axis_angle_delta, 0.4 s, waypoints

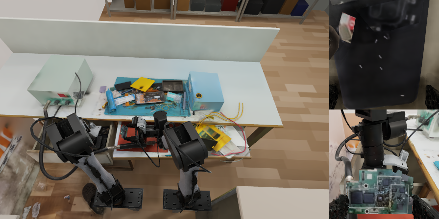R 271 135 99, 0 98 -18, 100 -1 -2, 66. L 252 322 -67, 6 -7 -100, -1 -100 7, 87. Camera -85 -36 874, 54 0 -84, 3 -100 2

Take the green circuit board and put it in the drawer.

right position: 0.0 0.0 0.0; rotation: 0.25 -0.70 0.67 0.1; gripper: 4.9
left position: -0.2 0.2 2.3; rotation: 0.81 0.58 0.00 0.5; gripper: 8.5
